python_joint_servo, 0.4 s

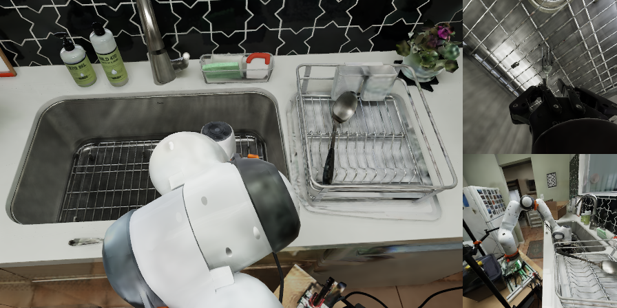R joints -13 35 -20 -124 27 155 118, 446 -321 57, 0 -2 -100, 13 -99 2, 35. Camera 134 -13 995, 35 -39 -85, -75 -66 -1
arm.servo_j([-0.221, 0.610, -0.346, -2.169, 0.471, 2.710, 2.058])
arm.gripper.move(0.035)

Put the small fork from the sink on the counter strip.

arm.servo_j([-0.228, 0.629, -0.337, -2.166, 0.479, 2.678, 2.050])
